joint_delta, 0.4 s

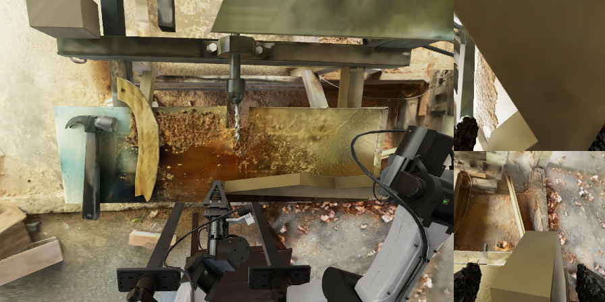R joints -18 139 141 -91 47 66, 407 -480 174, -21 -70 -68, -96 3 27, 70. L joints -49 102 45 9 -36 45, 337 -18 44, 79 -3 -61, -61 -18 -78, 76. Camera 579 -21 708, -19 -3 -98, 0 -100 3

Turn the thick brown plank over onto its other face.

R504439471537476518524 L500497503522479499459
